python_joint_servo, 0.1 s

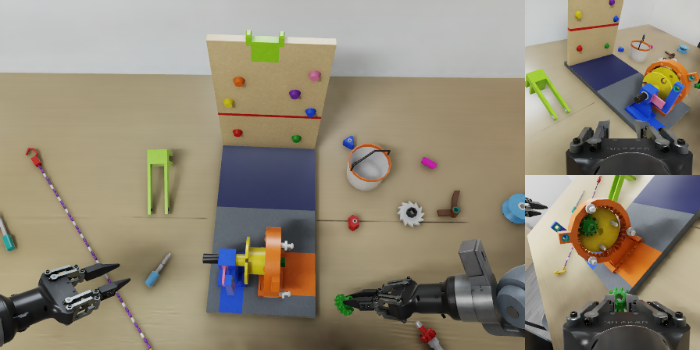R joints -132 -13 57 110 88 -10 -35, 305 -159 88, 9 82 -57, 62 -49 -61, 16. L joints 15 18 53 -123 -74 -2 28, 333 247 169, 48 -68 -56, -72 -67 20, 36. Camera 152 1 913, 45 0 -90, 0 -100 0
right.servo_j([-2.297, -0.228, 0.993, 1.918, 1.542, -0.169, -0.618])
right.gripper.move(0.016)
left.servo_j([0.257, 0.313, 0.919, -2.148, -1.285, -0.030, 0.497])
left.gripper.move(0.036)

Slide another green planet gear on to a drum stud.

right.servo_j([-2.448, -0.332, 1.032, 1.821, 1.831, -0.111, -0.685])
right.gripper.move(0.000)
